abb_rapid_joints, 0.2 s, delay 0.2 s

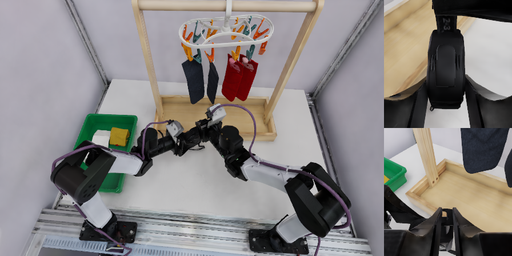R joints 40 92 44 43 5 3, 375 -8 210, 82 57 -7, 56 -82 -4, 14. L joints -29 100 34 55 27 4, 348 32 125, 55 -82 -16, -83 -56 2, 44. Camera -107 -13 889, 56 4 -83, 6 -100 -1
T_ROB_R: MoveAbsJ [40.0,91.8,44.4,43.0,5.5,2.8], vmax, fine, tool0;
T_ROB_R: g_MoveTo 13.5;
T_ROB_L: MoveAbsJ [-28.6,100.1,33.8,55.3,27.0,4.0], vmax, fine, tool0;
T_ROB_L: g_MoveTo 43.7;

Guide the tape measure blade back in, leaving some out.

T_ROB_R: MoveAbsJ [40.1,93.9,43.7,43.4,6.1,2.3], vmax, fine, tool0;
T_ROB_R: g_MoveTo 0.0;
T_ROB_L: MoveAbsJ [-28.6,100.4,34.0,55.6,27.7,4.2], vmax, fine, tool0;
T_ROB_L: g_MoveTo 0.0;
